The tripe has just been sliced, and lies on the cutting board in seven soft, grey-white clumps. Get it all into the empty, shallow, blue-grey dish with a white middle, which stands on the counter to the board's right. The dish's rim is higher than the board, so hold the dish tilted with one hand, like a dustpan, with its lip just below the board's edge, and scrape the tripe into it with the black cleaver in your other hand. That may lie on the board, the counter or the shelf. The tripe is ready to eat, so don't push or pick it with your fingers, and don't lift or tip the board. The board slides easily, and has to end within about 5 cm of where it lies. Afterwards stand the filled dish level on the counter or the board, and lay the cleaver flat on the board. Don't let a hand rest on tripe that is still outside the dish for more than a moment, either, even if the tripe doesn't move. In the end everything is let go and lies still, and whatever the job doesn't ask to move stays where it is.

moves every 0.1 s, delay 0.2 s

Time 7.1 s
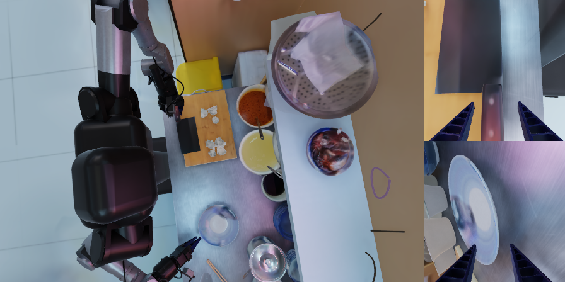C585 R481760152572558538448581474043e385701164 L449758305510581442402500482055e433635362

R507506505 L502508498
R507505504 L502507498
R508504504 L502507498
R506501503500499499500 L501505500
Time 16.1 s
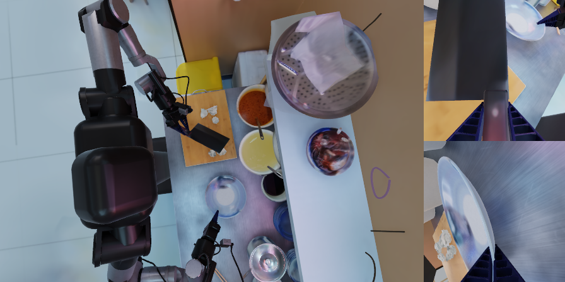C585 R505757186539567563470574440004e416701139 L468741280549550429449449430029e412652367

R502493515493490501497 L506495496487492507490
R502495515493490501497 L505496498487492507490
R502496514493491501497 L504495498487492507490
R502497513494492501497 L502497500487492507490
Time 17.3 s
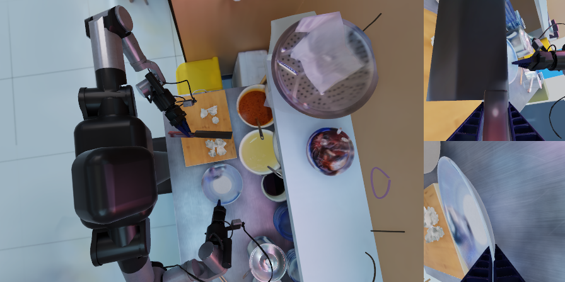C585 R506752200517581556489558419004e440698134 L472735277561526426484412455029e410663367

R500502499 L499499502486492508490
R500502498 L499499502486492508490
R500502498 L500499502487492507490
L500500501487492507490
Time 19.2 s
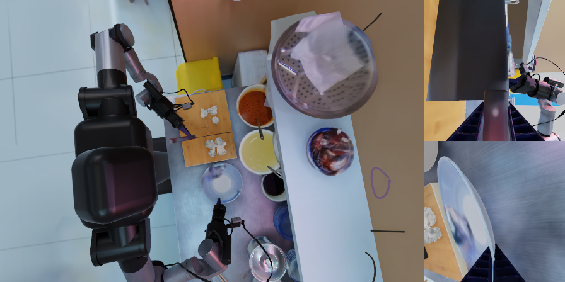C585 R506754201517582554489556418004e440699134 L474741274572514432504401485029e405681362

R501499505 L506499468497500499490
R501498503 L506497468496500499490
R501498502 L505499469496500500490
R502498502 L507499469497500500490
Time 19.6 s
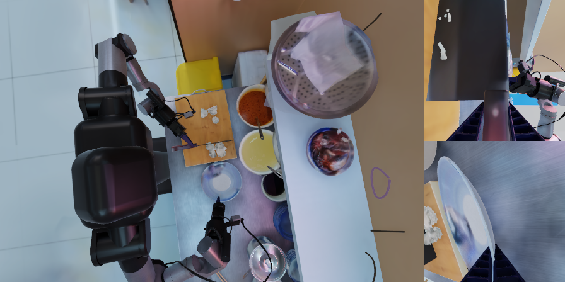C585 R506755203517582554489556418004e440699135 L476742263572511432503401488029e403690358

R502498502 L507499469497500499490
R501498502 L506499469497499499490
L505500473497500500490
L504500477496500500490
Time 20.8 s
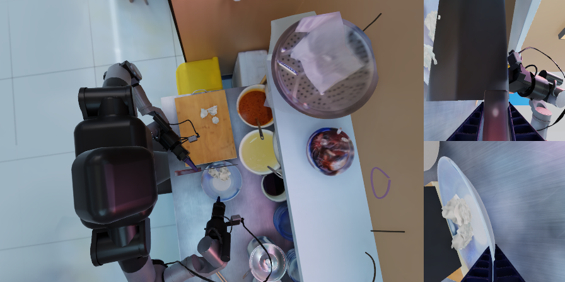C585 R506754203518582554489557418004e440699135 L481738237572502431502400498029e401710340

L495492532502499501490
L494497534
L494497533501500500490
L494499533
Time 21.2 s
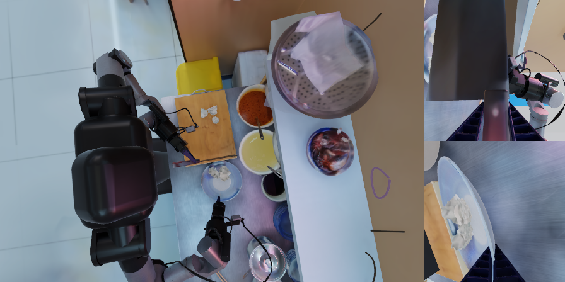C585 R506754203518582554489557418004e440699135 L479732248573507432503400492029e396700349

L495499534
L497501520
L496501520502500500490
L495500529
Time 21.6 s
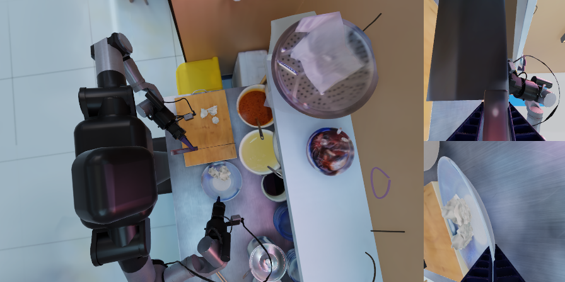C585 R506754204518582554489557418004e440699135 L477732261573508432503400492029e400687359

L494502536
L496502521
L497502521502500500490
L495500530
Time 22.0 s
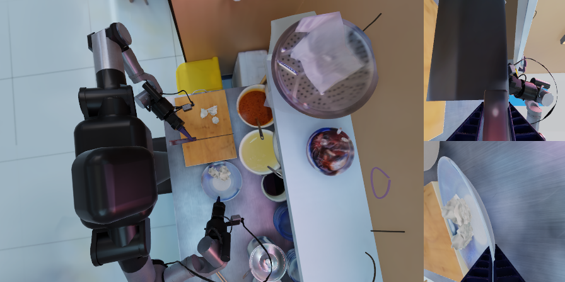C585 R506754204518582554489557418004e440699135 L475732272573509432503400490029e403678363

L494502537
L496502522501500501490
L496503522
L495501530501500501490
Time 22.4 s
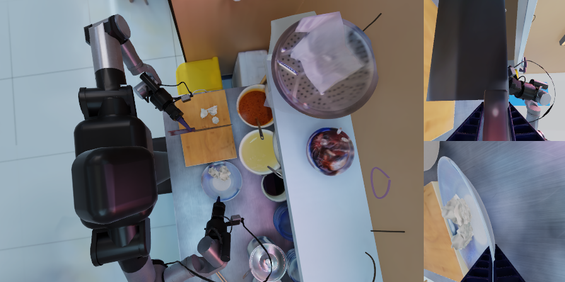C585 R506754204518582554489557418004e440699135 L474731284573509432503401489029e405670365

L494504537503499501490
L496502522
L496502522
L495500530
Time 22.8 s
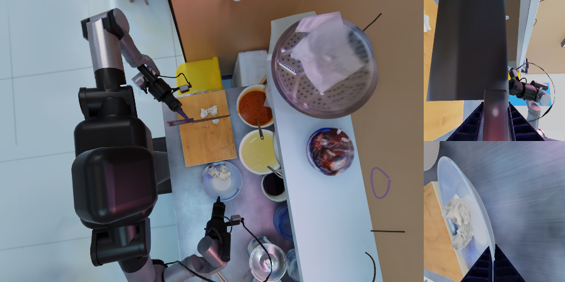C585 R506754204518582554489557418004e440699135 L472732294573511432503401488029e406664366

L495503538502500500490
L497502523
L497503524502500500490
L495502531
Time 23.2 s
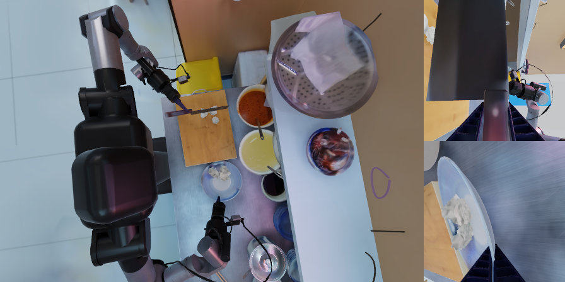C585 R506754204518582554489557418004e440699135 L470732306573511432503401487029e407661367

L495504537503499501490
L496514524
L498525514
L501524503
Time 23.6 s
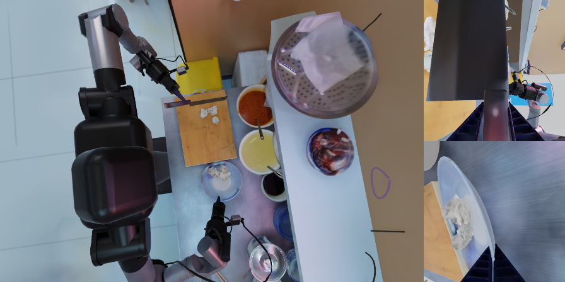C585 R506754204518582554489557418004e440699135 L468733317573513432504401485029e407660367

L503518498
L504509482
L505504470
L503499477
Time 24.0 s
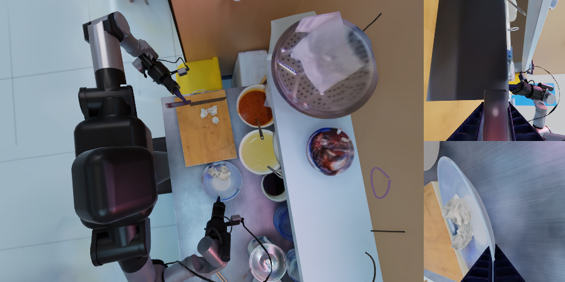C585 R506754204518582554489557418004e440699135 L468742317573514433504401484029e405668366

L503499478
L505500471499499500490
L504497475
L504498476
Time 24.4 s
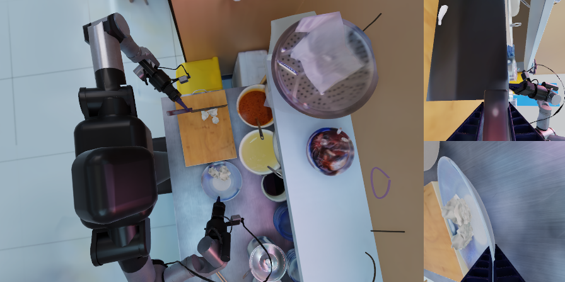C585 R506754204518582554489557418004e440699135 L470742307573514433504401484029e404670365

L505501470
L503498474
L504498475
L505500470499500500490
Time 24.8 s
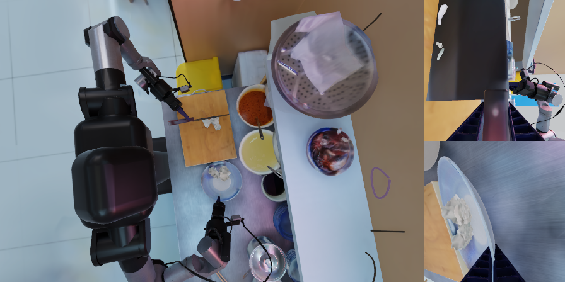C585 R506754204518582554489557418004e440699135 L471742296573513433504401485029e403673364

L503497475
L504498476
L506499469
L504497474
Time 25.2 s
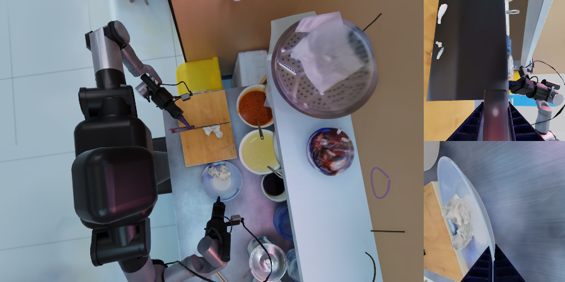C585 R506754204518582554489557418004e440699135 L473742286573513433504401486029e402677363

L504497478498500500490
L504500476
L504497475
L503497486
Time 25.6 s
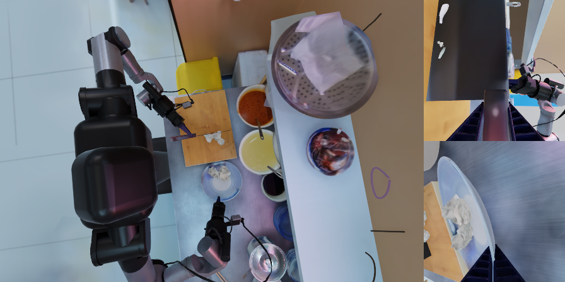C585 R506754204518582554489557418004e440699135 L474743276573512432504401487029e400683360

L503498489
L502500488
L502498487
L502498490
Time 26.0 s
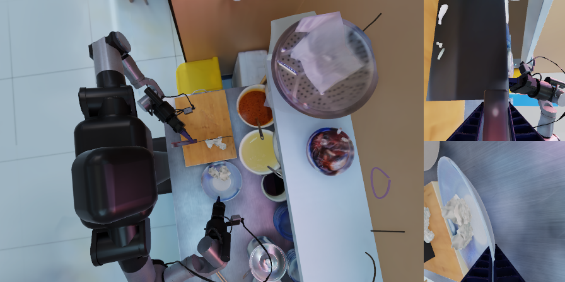C585 R506754204518582554489557418004e440699135 L475742269572512432504401487029e399687358

L502498491
L501499493
L501499494499499499490
L501499494
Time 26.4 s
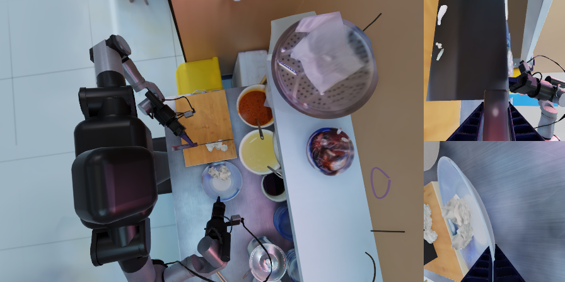C585 R506754204518582554489557418004e440699135 L476742266572512432504401487029e398690356

L500500494
L500501495
L500500497
hold
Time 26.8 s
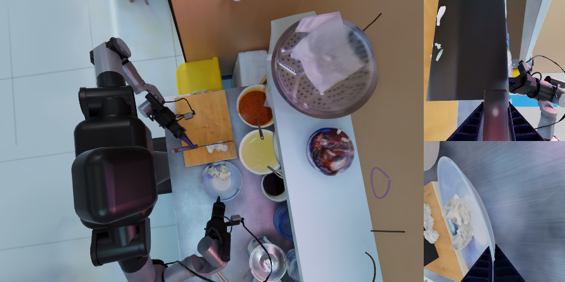C585 R506754204518582554489557418004e440699135 L476742264573511433503401488029e397692355

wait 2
R502500500 L502499487498501500490
R504500500 L503499476497502500490
R505500501 L504499472497503500490
R504501501 L504500473498503500490
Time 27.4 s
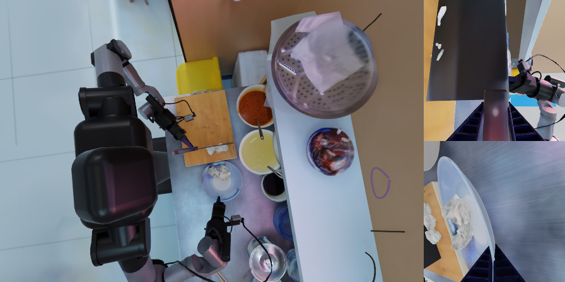C585 R506754204518582554489557418004e441700135 L477742260573510432503401489029e397694353

R505501501 L505500474498502499490
R505500500 L504500475497501499490
R503500500 L504500478497501499490
L504500480497501500490
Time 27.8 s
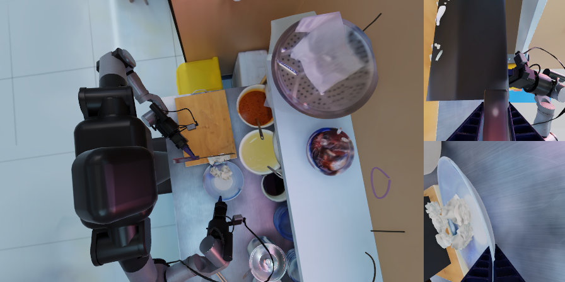C585 R508754204518582555489557418004e442700136 L478742249570507429502400493029e399702348

L503500481497501500490
R500501500 L502499481497501500490
R500504499503500501497 L502497484
R501506498507500501497 L502495487498501499490
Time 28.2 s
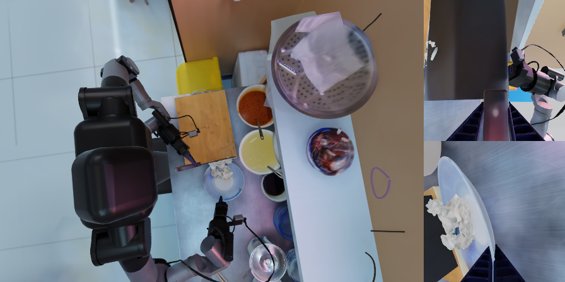C585 R509754204518582554489557418004e443700136 L480741241570503429502400498029e400708343

R501508495508501502497 L503492489497501499490
R501508495508501502497 L503493488
R501508495508501502497 L502493487498501500490
R500508496508501502497 L502491488497500500490
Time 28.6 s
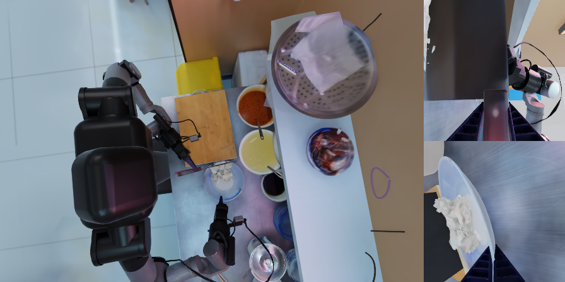C585 R509756204516577562489564424004e441701137 L481739235569500428501400500029e401711340

R500506497505501502497 L501489496500500500490
R500503498 L499488503503500500490
L499488507504500500490
L499490506503500501490
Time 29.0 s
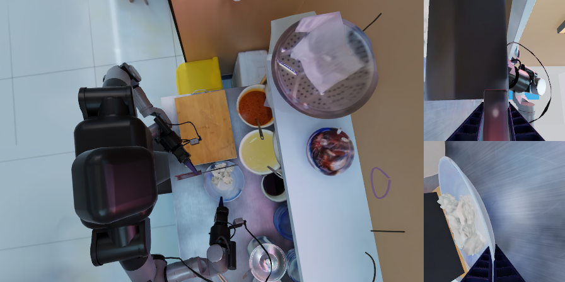C585 R509759203515571568487570430004e440703138 L481736232569500427501400501029e400712338

L500492505502500501490
L500493504502500500490
L499494503
L499495503502500500490
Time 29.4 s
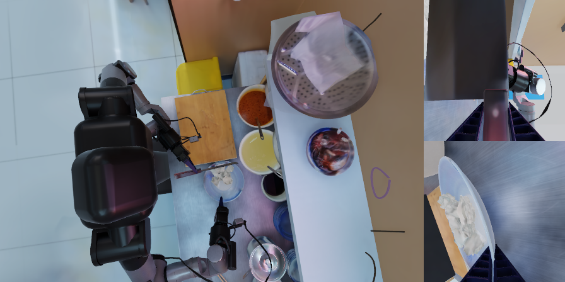C585 R509759202515571568487570430004e440703138 L481732234568504427502400496029e396710339

L499495503
L500494503502499500490
L500497502
hold
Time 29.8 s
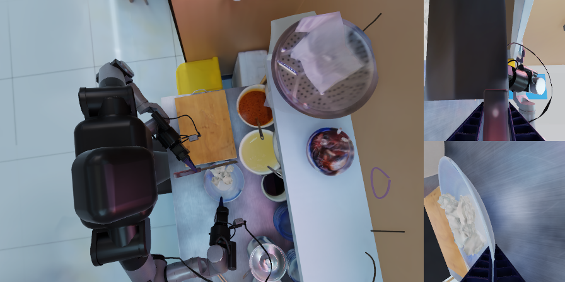C585 R509759202515571568487570430004e440703138 L480731236568506427502400493029e394709339

hold
hold
L496503508506504498490
L492507515512508496490
L492508519515509495490
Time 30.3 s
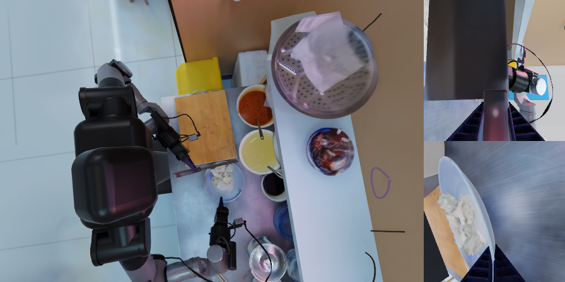C585 R509759202515571568487570430004e440703138 L480730236568508427501400491029e393707340

L492507518515509495490
R500502498502500500497 L492507518514509494490
R499503495504500500497 L493507518514509494490
R499506493506500501497 L492508519515509494490
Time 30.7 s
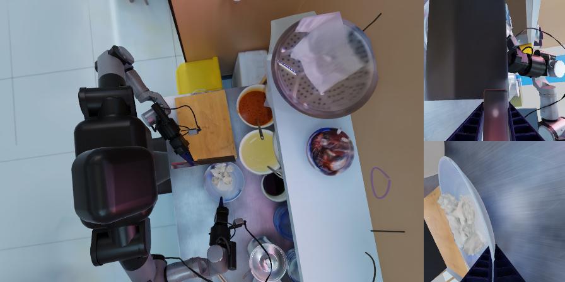C585 R509759202515571568487570430004e440703138 L477734243561518423495404473029e398700350

R498508492506500502497 L492507519515509494490
R499508494505501502497 L493508519515509495490
R501506496505501501497 L494508519515509495490
R500506497504500501497 L496507519515509494490
